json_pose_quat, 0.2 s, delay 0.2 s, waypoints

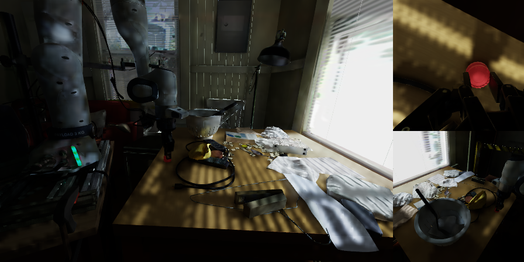R 322 -48 29, 0 0 -100, 0 100 0, 29. Camera 182 -676 324, 38 88 -28, 92 -40 2
{"arm": {"position": [0.322, -0.048, 0.029], "rotation": [0.001, 0.001, -1.000, 0.000], "gripper": 0.029}}

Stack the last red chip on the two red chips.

{"arm": {"position": [0.323, -0.048, 0.030], "rotation": [-0.001, 0.001, -1.000, 0.004], "gripper": 0.050}}
